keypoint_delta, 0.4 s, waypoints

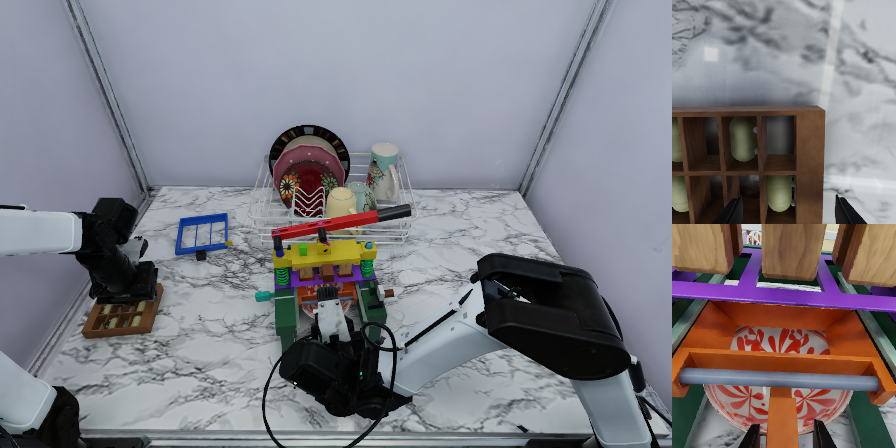R -2 590 417, -12 30 95, 99 -7 14, 29. L -394 606 479, -3 97 26, 99 0 13, 54. Camera 652, 1 64 77, 100 -2 0

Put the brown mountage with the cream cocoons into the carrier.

R500500500496500499505500501 L502517500504500498495500496
